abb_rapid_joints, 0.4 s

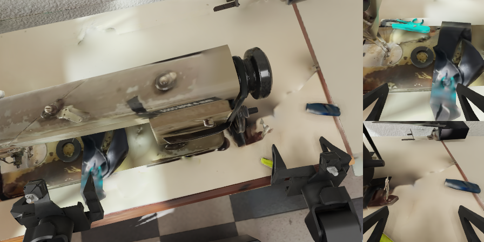R joints 5 6 -2 -104 -4 -1 32, 436 -248 39, 92 -4 -39, -3 -100 2, 99. L joints 2 -5 2 107 5 -1 -58, 446 232 52, 78 -1 -63, 0 -100 1, 99. Camera 371 13 677, 25 -5 -97, -19 -98 0
T_ROB_R: MoveAbsJ [5.0,5.8,-1.9,-104.4,-4.4,-0.9,32.1], vmax, fine, tool0;
T_ROB_R: g_MoveTo 99.1;
T_ROB_L: MoveAbsJ [2.3,-4.8,2.4,106.8,5.5,-0.7,-57.8], vmax, fine, tool0;
T_ROB_L: g_MoveTo 99.2;

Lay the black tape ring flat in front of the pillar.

T_ROB_L: MoveAbsJ [2.4,-6.7,-1.6,106.7,-3.3,-2.5,-55.9], vmax, fine, tool0;
T_ROB_L: g_MoveTo 43.1;
